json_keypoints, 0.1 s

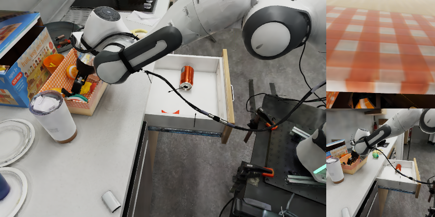R 877 120 214, 48 15 -87, -30 95 0, 79. Camera 341 538 809, 26 -58 -77, -91 -40 0
{"arm": {"points": [819.4, 101.5, 318.1, 891.6, 72.3, 214.2, 861.5, 166.8, 214.1]}}

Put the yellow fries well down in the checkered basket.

{"arm": {"points": [811.1, 98.5, 330.4, 883.0, 69.5, 226.3, 852.9, 163.7, 226.3]}}
